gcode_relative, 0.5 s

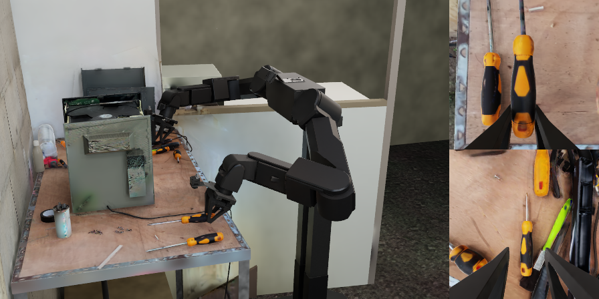R 527 -401 71, 37 18 -91, 43 -90 0, 40. L 499 320 58, 45 -1 -89, -1 -100 1, 25. Base. Camera 845 1683 783, -26 -90 -34, -96 28 0

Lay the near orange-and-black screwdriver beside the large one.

T1 G91 G1 X14.4 Y0.6 Z-26.8 A-0.7 B-0.9 C0.0 S40.9
T2 G91 G1 X6.0 Y7.9 Z-14.7 A0.8 B-1.7 C0.8 S0.0
